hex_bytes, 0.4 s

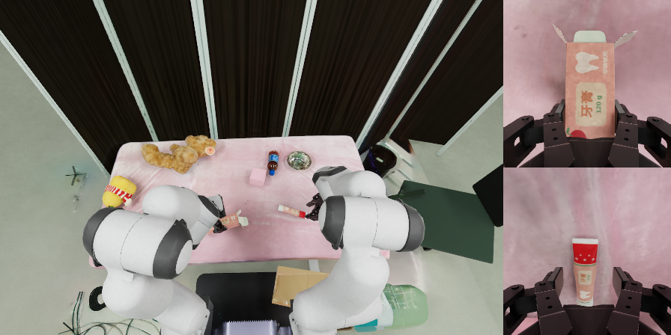R 295 1126 538, -45 89 12, -25 0 -97, 52. L -101 1116 468, 41 91 8, 24 -3 -97, 43. Camera 1197, 2 82 57, 100 -2 0

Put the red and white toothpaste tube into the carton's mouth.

7FA7FD7FF80080080062280A7F07FC800800800F59
